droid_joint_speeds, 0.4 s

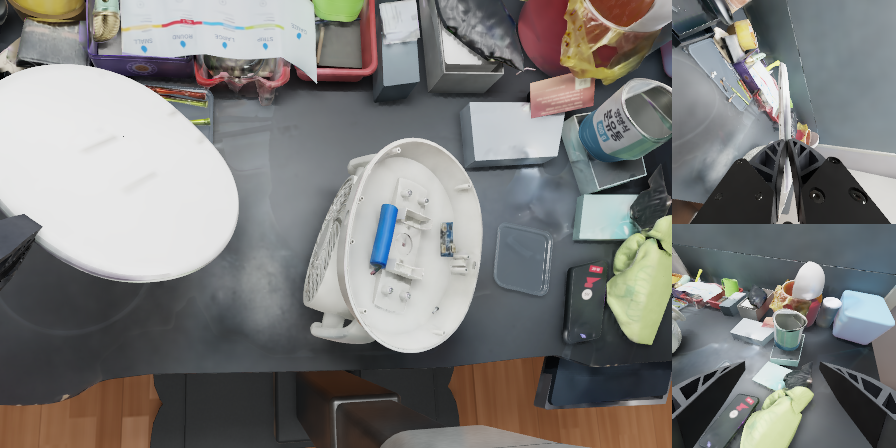R joints 4 51 -31 -121 49 8 34, 249 -414 217, 74 30 -60, 38 -93 0, 89. L joints 169 -66 -157 -130 -140 56 5, 224 346 316, 75 -48 -45, 32 -33 89, 8. Camera 152 196 712, 19 -18 -97, -3 -98 18

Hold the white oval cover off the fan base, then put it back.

[0.00, 0.00, 0.00, 0.00, 0.00, 0.00, 0.00, 0.05, -0.01, 0.00, 0.00, 0.00, -0.01, 0.01, 0.02, 1.00]
